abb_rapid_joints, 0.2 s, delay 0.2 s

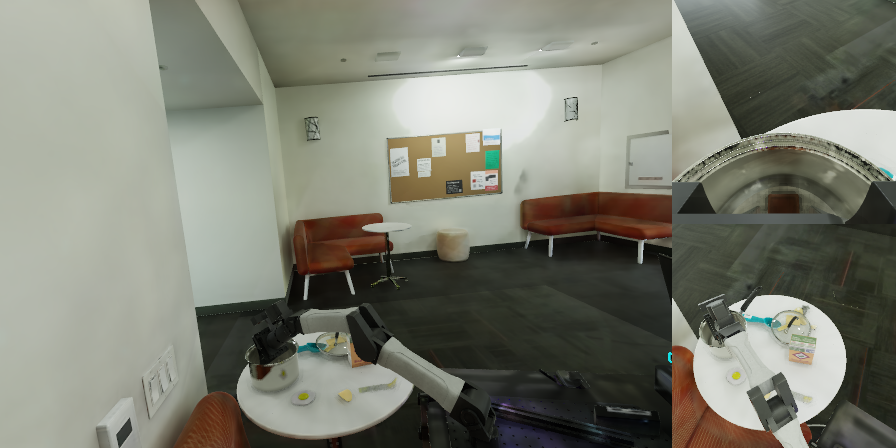R joints -23 158 147 -24 0 0, 633 -271 48, 75 -32 -58, -39 -92 0, 43. Camera 138 696 646, 21 -97 -14, -98 -20 -9
MoveAbsJ [-23.2,157.9,146.5,-24.5,-0.1,0.0], vmax, fine, tool0;
g_MoveTo 42.9;

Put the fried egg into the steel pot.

MoveAbsJ [-23.2,151.9,144.4,-24.4,-0.2,0.2], vmax, fine, tool0;
g_MoveTo 43.5;
